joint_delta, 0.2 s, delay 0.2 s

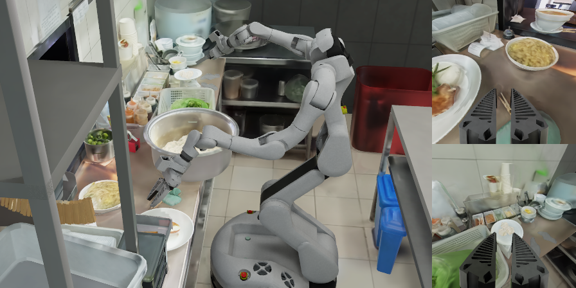R joints -71 -69 17 -103 102 -48 -50, 470 -593 275, 71 -35 -61, -45 -89 0, 44. L joints 47 2 -8 -85 -32 62 44, 550 368 42, 57 31 -76, 49 -87 0, 39. Base. Camera 64 2137 1491, 10 -84 -54, -99 -12 0

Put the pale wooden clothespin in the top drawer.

R500500500500500500500501 L510496500492500500501502 B500500500
